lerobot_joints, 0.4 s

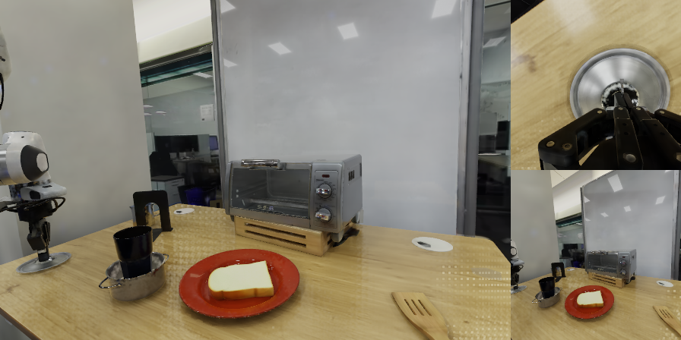R joints 35 37 7 -121 -13 158 86, 404 385 22, 0 0 -100, 56 83 -1, 3. Camera 80 -468 326, 88 45 -14, 45 -89 -6
{"j1.pos": 34.8, "j2.pos": 36.7, "j3.pos": 7.4, "j4.pos": -121.2, "j5.pos": -12.6, "j6.pos": 157.7, "j7.pos": 85.8, "grip.pos": 4}

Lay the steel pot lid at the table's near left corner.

{"j1.pos": 34.7, "j2.pos": 36.6, "j3.pos": 7.6, "j4.pos": -121.4, "j5.pos": -12.9, "j6.pos": 157.8, "j7.pos": 85.5, "grip.pos": 46}
